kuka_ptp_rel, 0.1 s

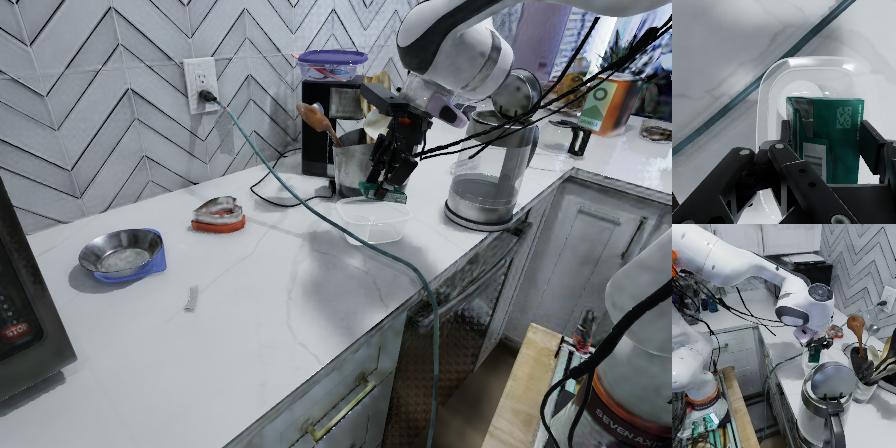R joints -29 -14 9 -138 32 128 87, 487 -95 116, 25 31 -92, 79 -62 1, 51. Camera 146 523 454, 49 -70 -52, -80 -59 5

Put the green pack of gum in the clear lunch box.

PTP_REL {A1 0.42, A2 0.04, A3 -0.42, A4 0.00, A5 -0.08, A6 0.05, A7 0.01}
GRIP(50.4)
